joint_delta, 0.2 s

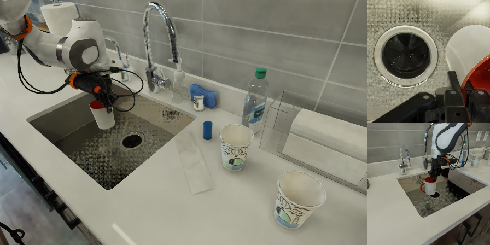R joints 21 32 4 -111 2 144 11, 566 267 3, -2 6 -100, -19 98 6, 6. Camera 219 -460 498, 58 53 -62, 64 -76 -5

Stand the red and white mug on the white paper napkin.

R494495507495503505493494
